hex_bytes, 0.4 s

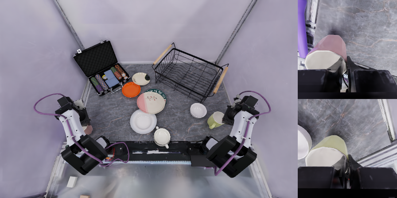R 450 753 260, 21 93 30, 85 -2 -53, 7. L -406 747 250, -13 97 23, 91 2 42, 7. Camera 851, -2 87 49, 100 3 0

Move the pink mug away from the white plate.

7D081B80F7DC7DA804FFF7D181980C7E47D6803FFF
